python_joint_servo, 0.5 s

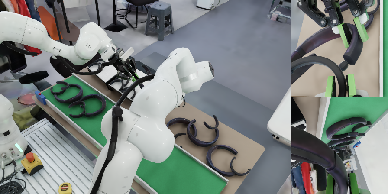R joints 12 28 3 -83 52 93 86, 573 -45 223, -37 74 -56, -93 -27 25, 15. L joints 9 2 -37 -117 -50 147 90, 577 36 246, 28 -65 -70, -96 -23 -17, 13. Camera -104 -720 1051, 52 52 -67, 71 -71 0
right.servo_j([0.202, 0.482, 0.060, -1.451, 0.915, 1.622, 1.494])
right.gripper.move(0.015)
left.servo_j([0.152, 0.035, -0.641, -2.043, -0.865, 2.564, 1.576])
left.gripper.move(0.013)

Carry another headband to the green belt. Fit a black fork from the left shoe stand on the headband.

right.servo_j([0.126, 0.624, 0.108, -1.358, 1.043, 1.469, 1.490])
right.gripper.move(0.000)
left.servo_j([0.164, 0.018, -0.651, -2.121, -1.448, 2.619, 2.186])
left.gripper.move(0.000)
